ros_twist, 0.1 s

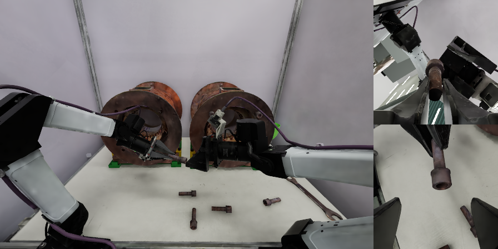R 195 -28 202, 32 93 -18, 89 -36 -27, 74. L 229 61 185, 4 -89 -45, 74 -27 62, 14. Camera -238 -42 500, 93 8 -37, 9 -100 0

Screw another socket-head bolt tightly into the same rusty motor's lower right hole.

right_twist: {linear: {x: 0.000, y: 0.000, z: 0.000}, angular: {x: -0.02, y: 0.02, z: 0.02}}
right_gripper: {position: 0.074}
left_twist: {linear: {x: -0.004, y: -0.001, z: -0.002}, angular: {x: 0.02, y: 0.01, z: 0.00}}
left_gripper: {position: 0.000}
